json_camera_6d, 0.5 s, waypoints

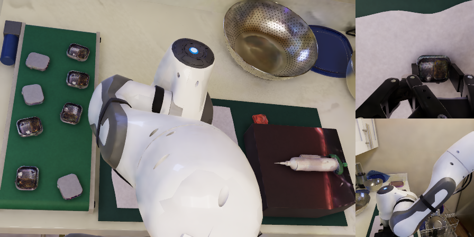R -64 72 957, -26 51 82, -6 -86 51, 46. Camera 859, 25 -51 -82
{"arm": {"position": [-0.064, 0.072, 0.957], "rotation": [-0.963, -0.085, -0.254, -0.059, -0.857, 0.512], "gripper": 0.046}}

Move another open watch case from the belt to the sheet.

{"arm": {"position": [-0.058, 0.073, 0.960], "rotation": [-0.963, -0.064, -0.260, -0.080, -0.857, 0.510], "gripper": 0.007}}
